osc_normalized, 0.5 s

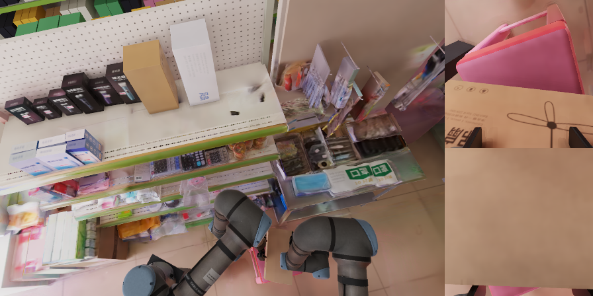R 394 -219 -717, -23 23 -95, 95 27 -16, 88. L 346 -69 -719, -6 -37 -93, 95 28 -17, 88. Camera 190 -21 868, 37 26 -89, 43 -90 -9

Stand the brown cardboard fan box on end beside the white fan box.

[0.008, 0.014, 0.109, 0.007, -0.023, 0.014, -1.00, -0.003, 0.016, 0.107, 0.004, -0.030, 0.003, -1.00]
